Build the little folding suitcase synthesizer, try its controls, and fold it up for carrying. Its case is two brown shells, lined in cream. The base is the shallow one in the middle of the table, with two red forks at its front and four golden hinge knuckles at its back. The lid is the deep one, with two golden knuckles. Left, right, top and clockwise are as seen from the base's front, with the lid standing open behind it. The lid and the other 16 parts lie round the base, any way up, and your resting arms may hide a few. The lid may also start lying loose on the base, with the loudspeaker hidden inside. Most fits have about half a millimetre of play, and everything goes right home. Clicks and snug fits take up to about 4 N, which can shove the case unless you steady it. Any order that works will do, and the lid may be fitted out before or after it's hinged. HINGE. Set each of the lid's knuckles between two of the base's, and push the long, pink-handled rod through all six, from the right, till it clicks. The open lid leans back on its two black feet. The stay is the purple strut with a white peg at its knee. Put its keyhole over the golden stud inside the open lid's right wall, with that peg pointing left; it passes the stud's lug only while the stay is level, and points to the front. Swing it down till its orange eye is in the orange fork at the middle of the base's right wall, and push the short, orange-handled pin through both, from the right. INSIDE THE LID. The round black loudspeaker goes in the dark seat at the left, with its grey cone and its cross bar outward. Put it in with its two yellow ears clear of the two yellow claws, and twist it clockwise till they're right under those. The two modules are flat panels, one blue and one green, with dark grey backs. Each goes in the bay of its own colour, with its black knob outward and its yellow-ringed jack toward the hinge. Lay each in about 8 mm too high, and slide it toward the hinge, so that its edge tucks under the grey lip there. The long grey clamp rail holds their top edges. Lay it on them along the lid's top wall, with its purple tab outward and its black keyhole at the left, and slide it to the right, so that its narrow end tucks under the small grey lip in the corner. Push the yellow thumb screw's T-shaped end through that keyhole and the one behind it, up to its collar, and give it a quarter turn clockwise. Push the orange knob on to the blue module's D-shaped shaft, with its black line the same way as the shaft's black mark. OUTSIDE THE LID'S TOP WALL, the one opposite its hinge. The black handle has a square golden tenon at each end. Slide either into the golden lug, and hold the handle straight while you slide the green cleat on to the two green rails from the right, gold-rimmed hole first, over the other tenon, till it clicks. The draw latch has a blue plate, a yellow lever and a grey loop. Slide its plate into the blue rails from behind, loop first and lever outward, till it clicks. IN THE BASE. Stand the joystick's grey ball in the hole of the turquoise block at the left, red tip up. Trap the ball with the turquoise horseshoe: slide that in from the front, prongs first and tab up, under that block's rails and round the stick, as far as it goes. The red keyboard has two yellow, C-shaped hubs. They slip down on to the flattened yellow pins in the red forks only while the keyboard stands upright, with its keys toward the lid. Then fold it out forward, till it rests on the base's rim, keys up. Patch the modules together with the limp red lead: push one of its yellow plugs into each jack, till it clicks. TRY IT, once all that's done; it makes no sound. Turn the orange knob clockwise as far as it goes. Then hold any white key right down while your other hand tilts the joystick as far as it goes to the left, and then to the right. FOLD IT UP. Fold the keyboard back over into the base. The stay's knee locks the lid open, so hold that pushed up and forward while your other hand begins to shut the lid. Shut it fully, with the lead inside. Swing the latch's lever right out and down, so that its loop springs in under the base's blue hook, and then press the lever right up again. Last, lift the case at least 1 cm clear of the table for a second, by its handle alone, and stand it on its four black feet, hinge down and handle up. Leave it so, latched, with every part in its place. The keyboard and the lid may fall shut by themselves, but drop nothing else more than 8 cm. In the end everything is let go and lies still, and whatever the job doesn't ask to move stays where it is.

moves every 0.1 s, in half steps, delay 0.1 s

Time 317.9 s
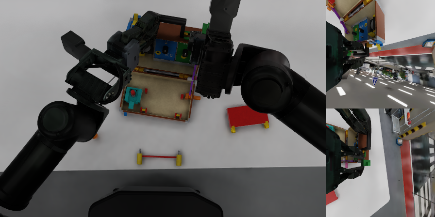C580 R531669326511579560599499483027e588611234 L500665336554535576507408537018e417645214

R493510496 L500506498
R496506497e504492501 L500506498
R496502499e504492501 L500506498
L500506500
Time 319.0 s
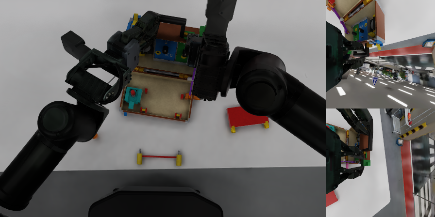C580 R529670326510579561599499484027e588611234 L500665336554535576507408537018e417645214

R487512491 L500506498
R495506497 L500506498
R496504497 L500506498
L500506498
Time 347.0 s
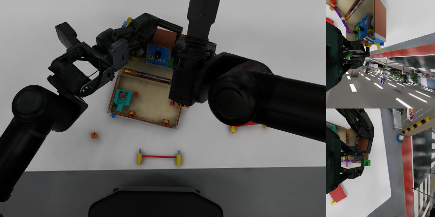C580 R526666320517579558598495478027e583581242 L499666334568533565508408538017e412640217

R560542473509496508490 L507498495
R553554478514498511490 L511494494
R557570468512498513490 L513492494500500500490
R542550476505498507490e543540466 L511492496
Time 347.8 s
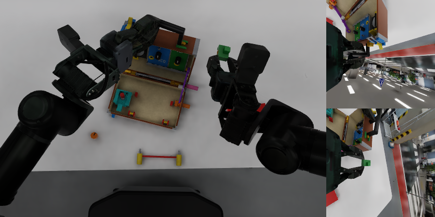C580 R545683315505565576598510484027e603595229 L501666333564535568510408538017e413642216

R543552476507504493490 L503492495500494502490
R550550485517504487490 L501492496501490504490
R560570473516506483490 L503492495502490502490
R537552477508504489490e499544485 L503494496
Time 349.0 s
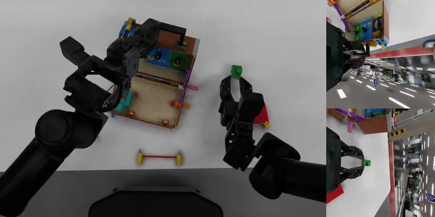C580 R558704310515550586599499483027e600614225 L501665331555538575510408539018e415645212

R507520497 L502496500
R507518497 L500496500
R507518495 L500496502
R507518497 L500496502
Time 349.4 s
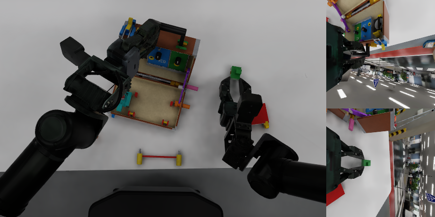C580 R559708310515549586599499483027e598616225 L501665330555538575510408539017e415645212

R507512497 L500496502
R507506497 L500496502
R507504497 L500496502
R507502497
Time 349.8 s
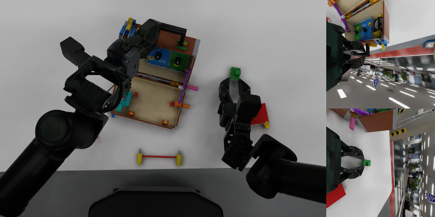C580 R559709310515550586599499483027e597617225 L501665330555538575510408539017e415645212

R505502497
R505502497
R504502499
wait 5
R500502500
R500506500
R500504500
hold
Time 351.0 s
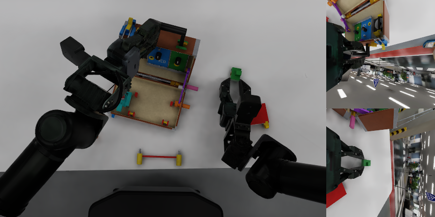C580 R559710310516549585598499482027e597617225 L501664330555537575510408539017e415645212

R500502498500498500514
R500502498500498500509
R502502498498500500507
hold
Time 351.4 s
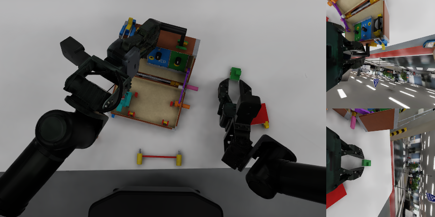C580 R559710310516550585599499483034e597617225 L501664331555537575510408539017e415645212

hold
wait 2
R498496502
R500494502
R500494502
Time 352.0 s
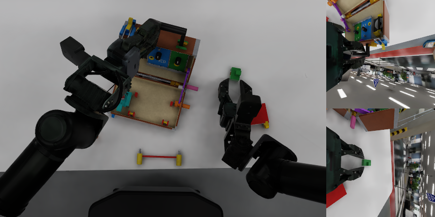C580 R559710310515550585599499483035e598617225 L501664331555537575510408539018e415645212

R502494500
hold
hold
R500502500500500500466
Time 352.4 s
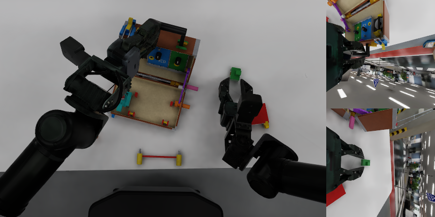C580 R559709310516550585598499483035e598616225 L501664331555537575510408539018e415645212

R500502500500500500466
R500500500500500500474
R500500500500500500474
R500500500500500500474
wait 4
R500472500
R502442498
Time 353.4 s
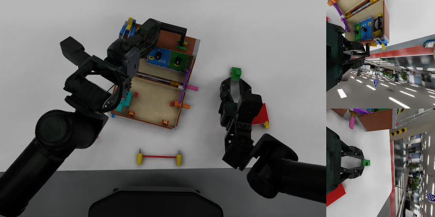C580 R560708309516551585598498483027e599614225 L501664331555537575510408539018e415645212

R489414506498500502490
R476406509493502503490
R449404521487502506490
R434410526480504506490e498448520
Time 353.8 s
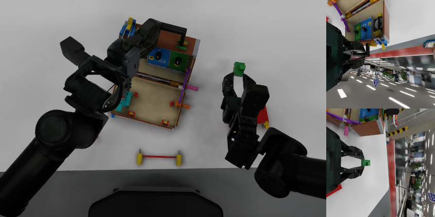C580 R557694310517555582598498481027e603605226 L501664331555537575510408539018e415645212

R424408532480504506490e487454526
R422408532480504508490
R422408532480502508490
R424406534480502506490
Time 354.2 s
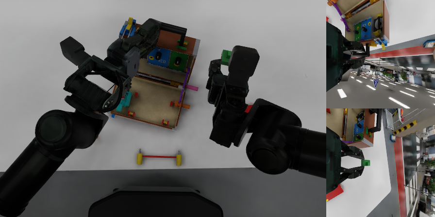C580 R544678314518570569597498477027e600595232 L501664331555537575510408539018e415645212

R429422531483504505490
R429436529487504506490
R455474513493502503490
R480496508
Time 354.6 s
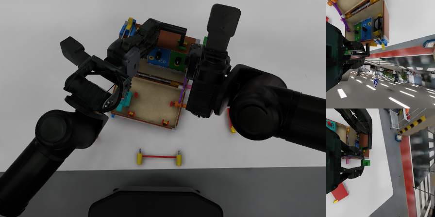C580 R530666318516579559597499475027e591588239 L501664331555537575510408539018e415645212

R495514497
R493514496
R491514496
R491514496
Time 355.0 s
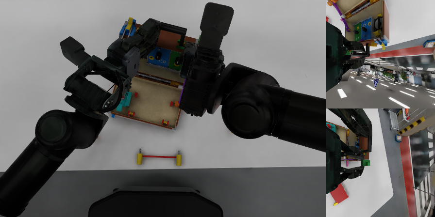C580 R528667318516579559597499475027e589588240 L501664331555537575510408538018e415645212

R495512497
R498506500
hold
hold
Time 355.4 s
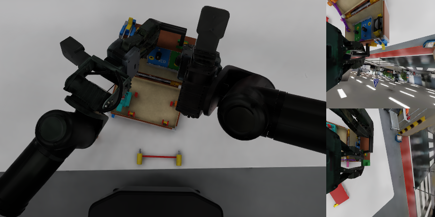C580 R527669318517579559597499475027e588589240 L501664331555537575510408538018e415645212

hold
L498502498
L497504495502502500490
L497504495
L496504497
L498504498
L498504498
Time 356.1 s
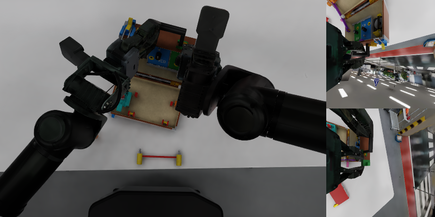C580 R527669318517579559597499475027e588589240 L500664330556536575510408537018e414645211

L498504498
L498504498
L500504498
hold
hold
hold
L498502500
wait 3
L485500503
L483500505
L482500507
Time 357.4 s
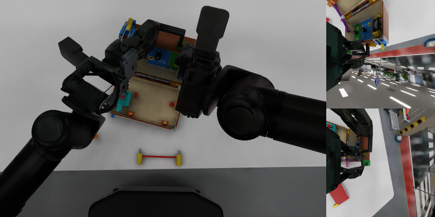C580 R527669318517579559597499475027e588589240 L500665330556536574510408537018e414645211

L489500504
L487500504
L487500506
L487500506
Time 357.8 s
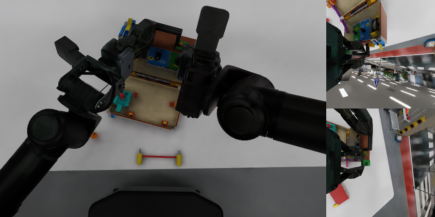C580 R527669318517579559597499475027e588589240 L498665330556537574510408538018e412645211

L487500506
L484500507
L482500507
L482500509
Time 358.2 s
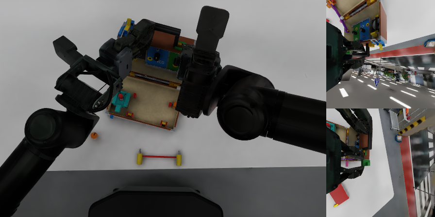C580 R527669318517579559597499475027e588589240 L497665330557536574510408538018e412644211

L482500509
L482500509
L480498510
L480498510
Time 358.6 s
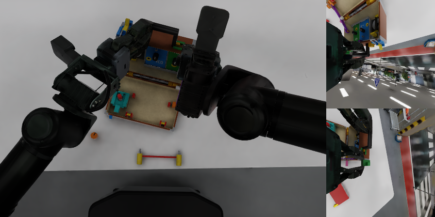C580 R527669318517579559597499475027e588589240 L495665331557537574510408538018e411644211

L480498510
L484498507
L482500509
L484500509
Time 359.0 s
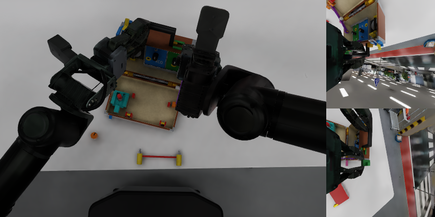C580 R527669318517579559597499475027e588589240 L494665331557536574510408538018e410644211

L482500511
L480500510
L477500512
L500500500500500500490
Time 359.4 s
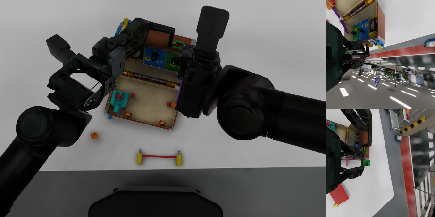C580 R527669318517579559597499475027e588589240 L493665331557536574510408538018e410643211

L500500500
hold
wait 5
L498500502500496500490
L498502502500494500490
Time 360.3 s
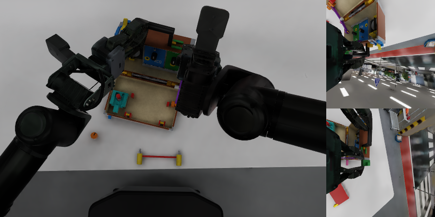C580 R527669318517579559597499475027e588589240 L493665331557536574510408538018e409643211

L500506500
L500508498
L498510498
L498512498
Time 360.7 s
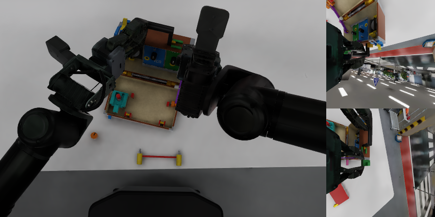C580 R527669318517579559597499475027e588589240 L493665331556536575509408537018e410644210

L498514498
L499514496
L499514496
L499516496
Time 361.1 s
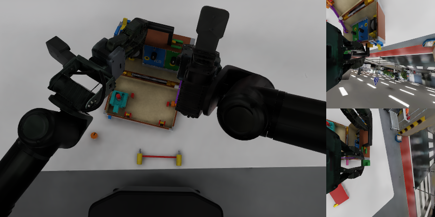C580 R527669318517579559597499475027e588589240 L493665331556535575509407537018e410644210

L499516496
L499518496
L499518496
L499520496
L499520494
L497520493
L497520493
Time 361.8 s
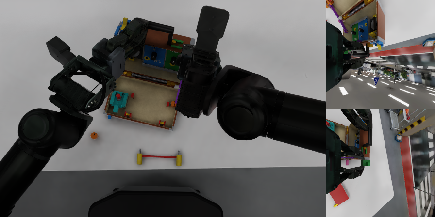C580 R527669318517579559597499475027e587589240 L493665331556534575508407536018e410644210

L499520494
L499520494
L497520493
R490502500498500500490 L497520493
R481504502498498500490 L499520494
R485504501 L499520494
R487502502 L497520493
R485502501498498500490 L497520493
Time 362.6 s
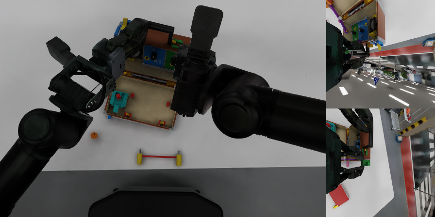C580 R524669318516579559597498476027e585589241 L493665331556534575508407536017e410644210

R484502501 L497520493
R487502504 L497520493
R485504503e484490507 L497520493
R485506501e482490509 L499520494
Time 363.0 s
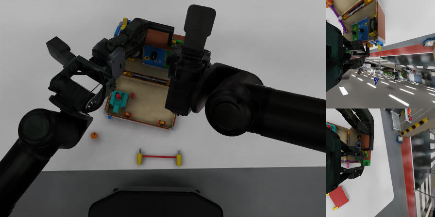C580 R521670318516580558597498477027e583590242 L493665331556534575508407536017e410644210

R491500502 L499520496
L497520495
L497520493
L497520493
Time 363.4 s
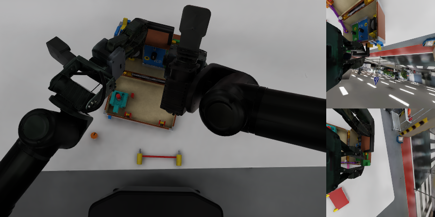C580 R520671318516580558597498477027e581589243 L493665331556534575508407536017e410644210

L497520493
L497520493
L497520495
L497520495
L497520495
R500502500 L497520493
L497520493
R498502502 L497520493
R495502503 L497520495
R493502503 L497520495
R492502500 L497520493
R492502498 L497520493
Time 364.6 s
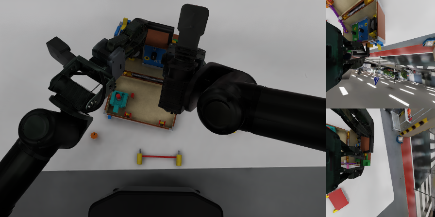C580 R519671319516579559597498477027e580588244 L493665331556534575508407536017e410644210

R492500500e489488504 L497520493
R494500501e489486506 L497520493
R500500500 L497520495
R500500500 L497520495
